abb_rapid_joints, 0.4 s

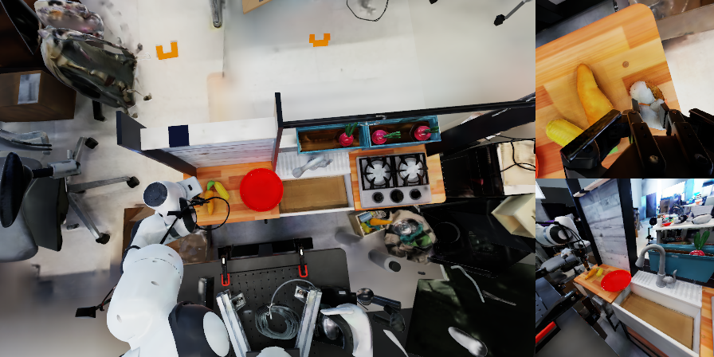R joints 34 63 -6 -93 12 155 38, 559 291 139, -1 0 -100, 33 95 0, 28. Camera 527 -12 1143, 9 -1 -100, -7 -100 0
MoveAbsJ [33.6,63.4,-6.3,-92.7,12.2,155.4,38.3], vmax, fine, tool0;
g_MoveTo 27.8;

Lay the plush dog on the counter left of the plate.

MoveAbsJ [33.6,63.4,-6.2,-92.9,12.1,155.7,37.7], vmax, fine, tool0;
g_MoveTo 0.0;
